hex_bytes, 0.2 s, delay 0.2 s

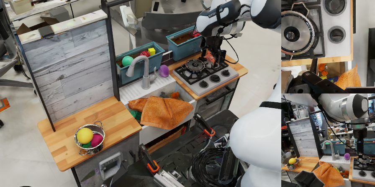R 329 821 991, 0 100 0, 48 0 -88, 89. Camera 992, 0 72 69, 100 0 0

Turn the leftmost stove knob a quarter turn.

done
